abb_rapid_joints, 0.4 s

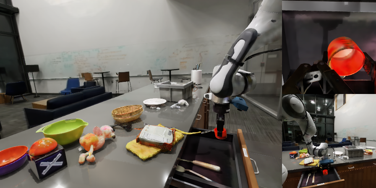R joints -2 8 -4 -146 1 154 -45, 451 -57 5, 0 -1 -100, -62 79 -1, 56. Camera -17 562 377, 90 -37 -21, -39 -92 -6
MoveAbsJ [-2.1,7.8,-4.4,-146.3,0.7,154.4,-45.2], vmax, fine, tool0;
g_MoveTo 56.2;

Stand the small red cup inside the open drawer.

MoveAbsJ [-4.0,19.7,-2.7,-142.0,4.5,161.8,-49.3], vmax, fine, tool0;
g_MoveTo 16.2;
